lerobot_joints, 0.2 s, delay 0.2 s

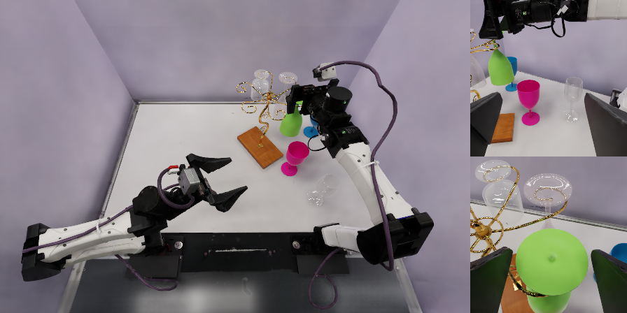R joints 11 76 73 -5 0 0, 428 -220 357, 97 20 -14, 20 -98 0, 84. L joints -70 43 33 29 -7 0, 126 10 368, 43 -84 33, -89 -45 3, 85. Camera -110 10 853, 51 0 -86, 0 -100 0
{"right_j1.pos": 11.2, "right_j2.pos": 75.6, "right_j3.pos": 72.7, "right_j4.pos": -5.4, "right_j5.pos": 0.1, "right_j6.pos": -0.2, "right_grip.pos": 98, "left_j1.pos": -70.3, "left_j2.pos": 43.4, "left_j3.pos": 33.4, "left_j4.pos": 29.3, "left_j5.pos": -7.3, "left_j6.pos": 0.4, "left_grip.pos": 99}

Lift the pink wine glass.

{"right_j1.pos": 11.2, "right_j2.pos": 75.5, "right_j3.pos": 72.1, "right_j4.pos": -5.4, "right_j5.pos": 0.4, "right_j6.pos": 0.2, "right_grip.pos": 100, "left_j1.pos": -70.3, "left_j2.pos": 43.4, "left_j3.pos": 33.4, "left_j4.pos": 29.3, "left_j5.pos": -7.3, "left_j6.pos": 0.4, "left_grip.pos": 100}
